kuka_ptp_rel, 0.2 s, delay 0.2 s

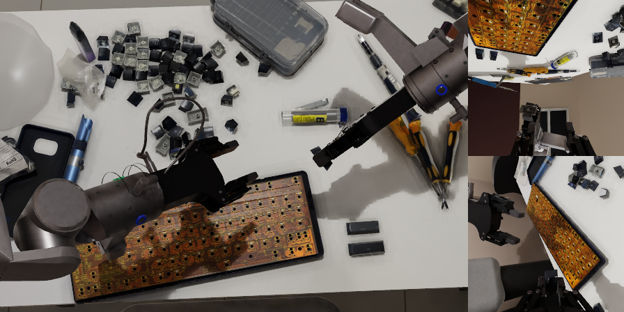R joints 91 49 -121 -76 84 49 70, 350 -139 141, -41 75 -51, 41 -35 -84, 16. L joints -101 48 131 -128 96 -1 -15, 339 -25 162, 38 -75 -54, 88 47 -2, 40. Camera 100 -12 1084, 26 -1 -97, -4 -100 0

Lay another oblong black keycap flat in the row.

R: PTP_REL {A1 3.34, A2 0.65, A3 -1.40, A4 -6.36, A5 -7.25, A6 -2.36, A7 -4.18}
R: GRIP(9.3)
L: PTP_REL {A1 0.22, A2 -4.04, A3 -3.79, A4 2.98, A5 -14.89, A6 -3.21, A7 -7.90}
L: GRIP(36.5)
